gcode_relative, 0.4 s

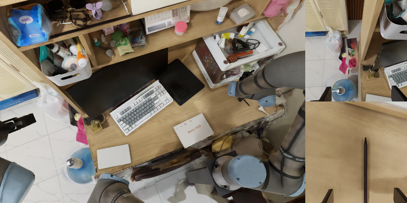R 352 -668 35, 0 0 -100, 26 -96 0, 88. L 375 366 620, 48 -1 -88, 1 -100 1, 87. Camera 86 38 1202, 34 -12 -93, -34 -94 0

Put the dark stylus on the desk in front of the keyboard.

T1 G91 G1 X0.0 Y0.5 Z1.1
